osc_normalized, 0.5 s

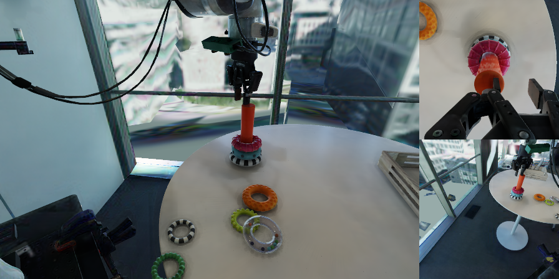R 686 41 205, -1 0 -100, 16 99 0, 40. Camera 204 -418 428, 53 70 -48, 78 -62 -3

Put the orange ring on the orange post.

[-0.014, -0.016, 0.163, 0.000, 0.000, 0.000, 0.07]
